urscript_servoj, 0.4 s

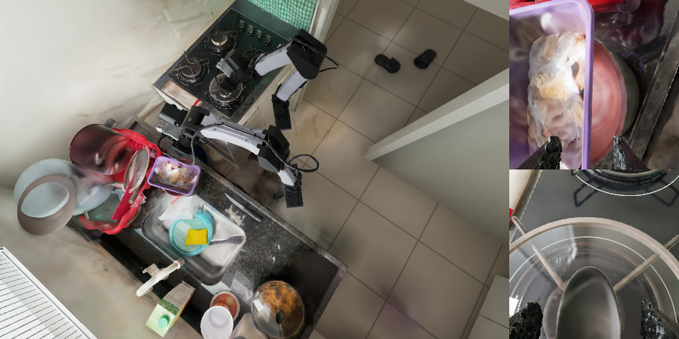R joints -30 70 26 1 -1 -1, 279 -361 74, 63 -36 -69, -49 -87 0, 59. L joints -28 112 108 -58 -25 5, 454 46 207, 56 19 -81, -32 -85 -42, 33. Camera 170 300 901, 0 -22 -98, -99 10 -2
servoj([-0.5248, 1.2281, 0.4486, 0.0181, -0.0156, -0.0138]) # right
rq_move(94) # right
servoj([-0.4815, 1.9632, 1.8844, -1.0201, -0.4348, 0.0936]) # left
rq_move(166) # left

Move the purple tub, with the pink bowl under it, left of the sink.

servoj([-0.5285, 1.0766, 0.4936, -0.1861, -0.0175, -0.0157]) # right
rq_move(91) # right
servoj([-0.4029, 2.0801, 1.8291, -0.8905, -0.3930, 0.1585]) # left
rq_move(168) # left
